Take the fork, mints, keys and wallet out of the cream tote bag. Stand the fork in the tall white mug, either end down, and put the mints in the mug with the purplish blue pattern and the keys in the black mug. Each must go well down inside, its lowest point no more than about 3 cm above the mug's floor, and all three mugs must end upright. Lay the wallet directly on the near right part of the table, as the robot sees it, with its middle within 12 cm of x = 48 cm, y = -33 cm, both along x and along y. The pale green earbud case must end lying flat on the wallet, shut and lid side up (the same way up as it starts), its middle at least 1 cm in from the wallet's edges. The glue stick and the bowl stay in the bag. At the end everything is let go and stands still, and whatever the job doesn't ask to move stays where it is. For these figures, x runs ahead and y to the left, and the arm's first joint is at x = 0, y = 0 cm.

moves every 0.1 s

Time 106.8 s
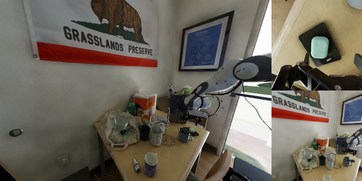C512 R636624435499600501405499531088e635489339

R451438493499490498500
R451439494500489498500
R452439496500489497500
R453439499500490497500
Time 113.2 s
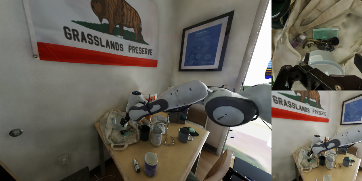C512 R480618417478594526425500434088e588528331

R497507505
R498504504
R499500502
R500498500
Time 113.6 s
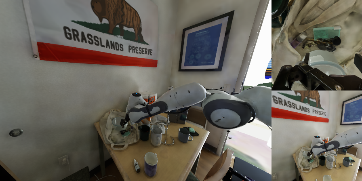C512 R480620418477593527425501434088e588530332

R500497499
R501498498
R502499498
R502500498
R502500498
R502500498
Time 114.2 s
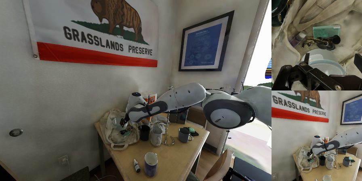C512 R479620418476593527425500434088e588530332

R502500498
R502500498
R502500498
R502500498
R502500498
R502500498
R502500498
R502499498
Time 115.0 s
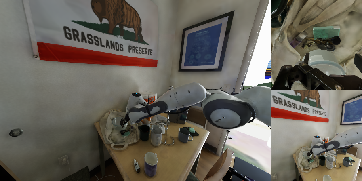C512 R479620418477593527425500434088e588530332

R502499499
R501498499
R501498500
R501498500
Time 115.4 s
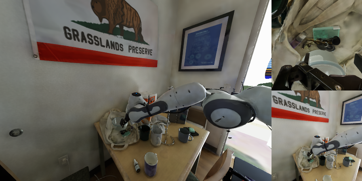C512 R480620418477594527425500434088e588530332

hold
hold
hold
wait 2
R500515501
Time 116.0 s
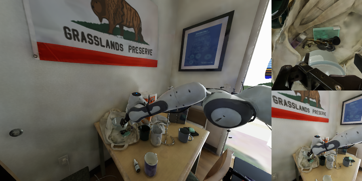C512 R480620418477594527425500434088e588530332

R499530502500499500500
R499530502
R496539505501498501500
R493540507501497502500
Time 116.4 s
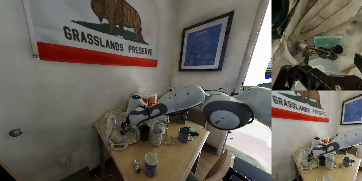C512 R482627416480595525425501434088e587532332

R491535509502497503500
R489532510502497503500
R488528511502497504500
R488520511502497504500
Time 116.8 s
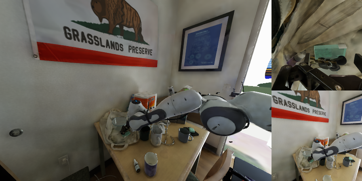C512 R483636416480595525425502434088e586538333

R488518511502498504500
R489517510502498504500
R489517510502498504500
R489514509502498504500
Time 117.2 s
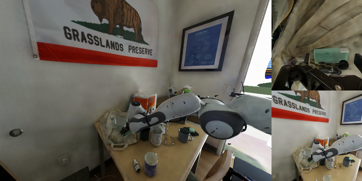C512 R482640416480595525425502434088e586542333

R489513509502498504500
R490513509502498504500
R490514509502498504500
R491515509502498504500
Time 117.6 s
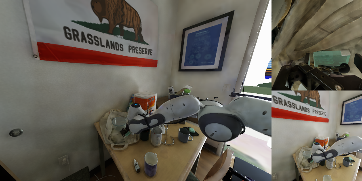C512 R482642417480595525425502433088e586545334

R491514509502498504500
R491511509502498504500
R490508508502498504500
R490505508502498504500
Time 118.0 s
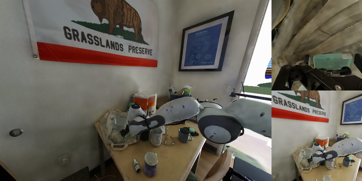C512 R482644417480595525425502433088e586547334

R491504508502498504500
R491504508501498504500
R492505508501498504500
R492504507501498503500
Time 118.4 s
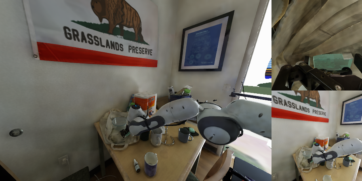C512 R481646417479595525426501433088e586549334

R493501506502498503500
R493497504
R494495501
R496495499
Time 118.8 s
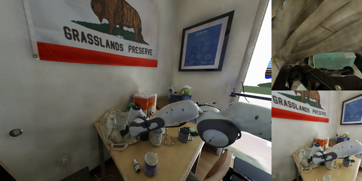C512 R480646419476593526427501432088e587552335

R499496499
R501499499
R503500498
R503501498
R503501498
R503501498
R503501498
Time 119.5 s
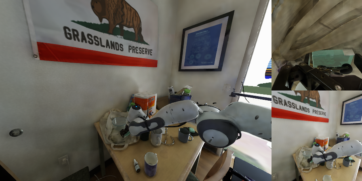C512 R479645419476593527427500432088e587552335

R502500498
R502499499
R501498499
R501498499
R501498499
R501498499
R501498499
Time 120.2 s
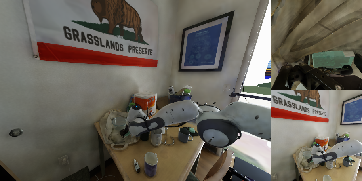C512 R479646419476593526427501432088e587552335

R501498499
hold
R501500500499501500460
R501500500500501500460
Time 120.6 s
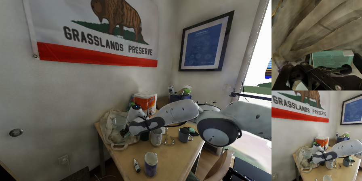C512 R479645419476594526427501432080e587551335

R500501500500501500460
R500501500500501500460
R500501501500501500460
R500501501500501500460
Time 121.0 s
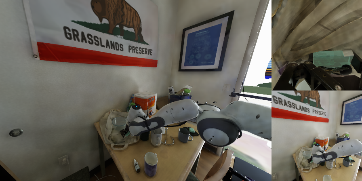C512 R480645419477594526427501432075e587550335

hold
hold
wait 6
R501499494
R502496489
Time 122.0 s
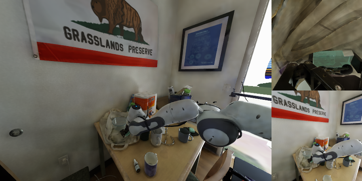C512 R480645419477594526426501433075e586550334

R504489483
R506481479
R508471475
R511463473
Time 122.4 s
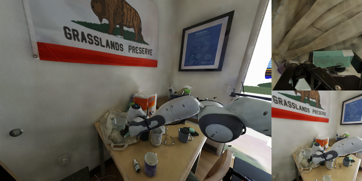C512 R479641415477594527426501433075e585543332

R515467464498500499490
R519473456498501498490
R521482452497501498490
R523488448497501498490
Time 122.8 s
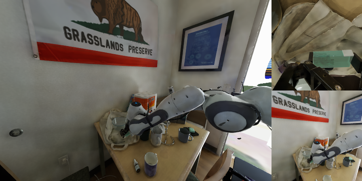C512 R482635405479595524425501434075e585529328

R524491447497501498490
R524492448498501498490
R524491448498501498490
R523490447498501499490
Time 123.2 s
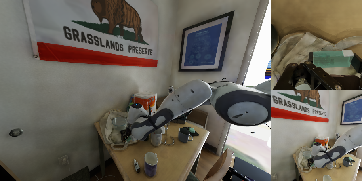C512 R487635391484596521423501436075e586519322

R522490447498501499490
R522493447498501499490
R521496450498501499490
R518498457498500499490
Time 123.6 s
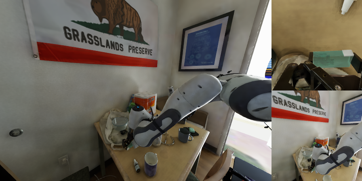C512 R492636377487597518421502438075e587512316

R513505471
R508510483
R504513491
R501513494501499503490
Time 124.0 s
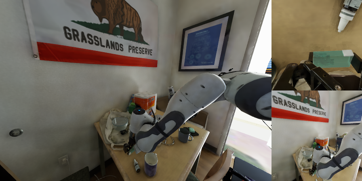C512 R496639372489598517421502439075e587510314

R498512495501498503490
R496510496501498503490
R494509496501498503490
R493509497501498504490
